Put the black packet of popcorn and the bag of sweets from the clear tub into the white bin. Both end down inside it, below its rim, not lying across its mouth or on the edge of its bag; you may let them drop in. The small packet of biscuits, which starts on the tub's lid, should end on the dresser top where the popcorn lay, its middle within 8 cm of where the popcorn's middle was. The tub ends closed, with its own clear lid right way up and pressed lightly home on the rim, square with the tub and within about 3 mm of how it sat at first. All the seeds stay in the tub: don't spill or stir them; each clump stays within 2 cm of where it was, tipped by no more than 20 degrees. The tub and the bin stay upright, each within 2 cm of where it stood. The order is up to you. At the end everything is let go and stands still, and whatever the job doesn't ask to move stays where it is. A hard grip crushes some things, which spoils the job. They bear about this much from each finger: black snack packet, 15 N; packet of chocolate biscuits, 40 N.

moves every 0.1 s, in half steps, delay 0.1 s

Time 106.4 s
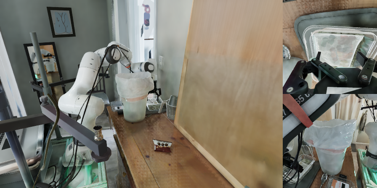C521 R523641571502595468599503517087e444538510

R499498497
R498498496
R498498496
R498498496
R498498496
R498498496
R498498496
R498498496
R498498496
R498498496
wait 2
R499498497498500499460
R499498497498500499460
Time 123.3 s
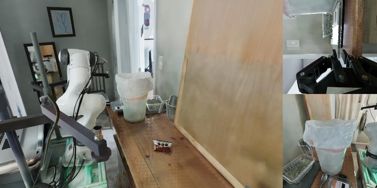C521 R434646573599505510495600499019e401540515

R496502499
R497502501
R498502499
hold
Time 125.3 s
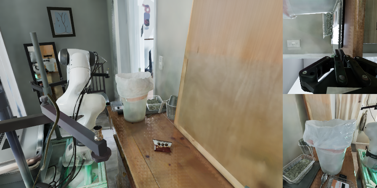C521 R434646572599504511496600499000e400540515

hold
hold
hold
hold
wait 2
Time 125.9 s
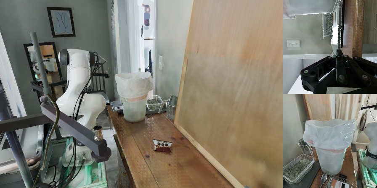C521 R434646572599505510495600500000e400540515

hold
hold
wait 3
R500498500498500499514
R500498500498500499514
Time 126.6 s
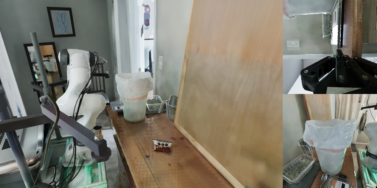C521 R433646573599505510495600500002e400541515

R500498500498500499511
R500498500
hold
hold
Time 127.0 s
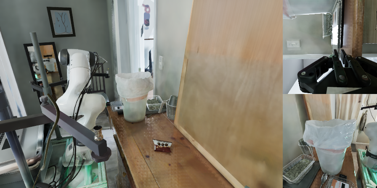C521 R434646572599504510496600499013e400541515

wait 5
R503500499
R507502500
R507502500
R506502502
R504502501
hold
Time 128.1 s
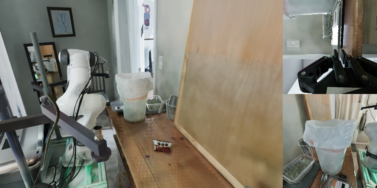C521 R434646572599504509496600499013e400541515

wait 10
R502500501500498500486
R502500501500498500486
R502500501500498500489
hold
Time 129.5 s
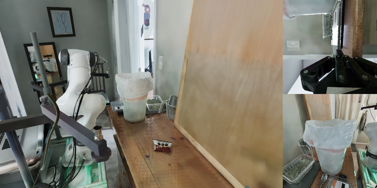C521 R434646572599504509496600499001e401541516

hold
hold
hold
hold
hold
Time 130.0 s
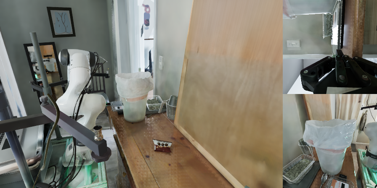C521 R434646572599504510496600499001e401540515

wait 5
R501466503501496503498
R502434504501492503498
R535414516499486504498
R567404525499482504498
R590418527499480504498
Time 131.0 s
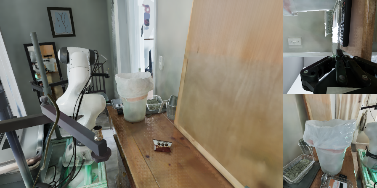C521 R437639576599505516495600499001e403535510

R601438522498482503498
R597456517498484503498
R589468514496486502498
R585474513496488502498
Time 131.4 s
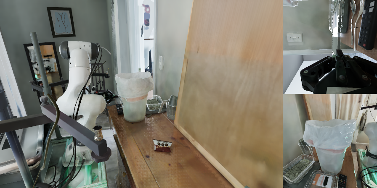C521 R453632581597507524493600499001e410527503

R583476512497490501498
R587478510499492502498
R589482507
R588484505
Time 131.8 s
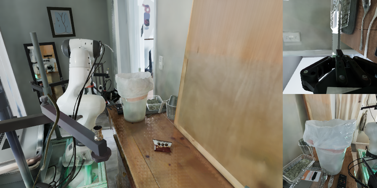C521 R467630583596508528492600498001e415524500

R589486504
R589488504
R589488504
R589488497501508498498
